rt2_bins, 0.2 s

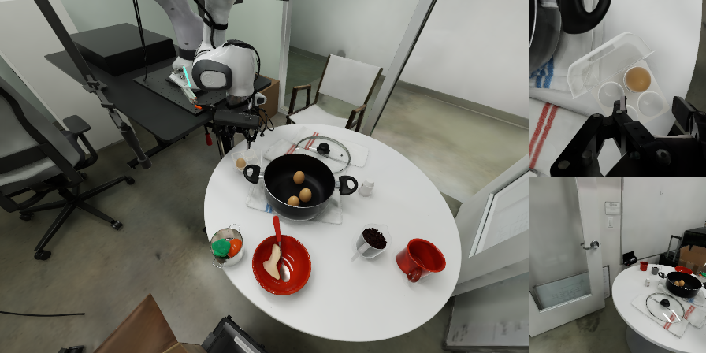R 331 -127 115, -1 -11 -99, -88 -47 6, 53. Camera 775 -556 631, -40 53 -75, 79 61 1

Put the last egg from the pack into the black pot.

0 128 127 124 128 128 128 95
